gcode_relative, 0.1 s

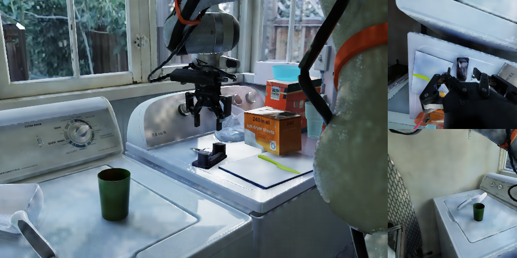R 601 -348 134, 1 -4 -100, 98 19 0, 68. Camera -45 367 403, 67 -69 -28, -71 -70 0

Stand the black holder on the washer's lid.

G91 G1 X0.1 Y0.7 Z0.0 A0.0 B0.0 C0.2 S68.1
